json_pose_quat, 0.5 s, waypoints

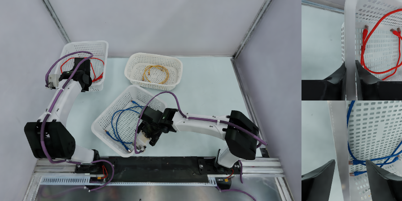R 169 43 75, 3 43 -90, 55 75 37, 57. L 353 409 197, 32 72 -62, 87 4 50, 13. Camera -123 15 854, 51 2 -86, 1 -100 -2
{"right": {"position": [0.169, 0.043, 0.075], "rotation": [0.050, -0.284, -0.933, -0.215], "gripper": 0.057}, "left": {"position": [0.353, 0.409, 0.197], "rotation": [0.101, -0.547, -0.715, -0.424], "gripper": 0.013}}

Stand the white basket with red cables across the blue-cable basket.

{"right": {"position": [0.150, 0.003, 0.135], "rotation": [0.041, -0.274, -0.917, -0.285], "gripper": 0.058}, "left": {"position": [0.353, 0.408, 0.198], "rotation": [0.099, -0.547, -0.713, -0.427], "gripper": 0.000}}
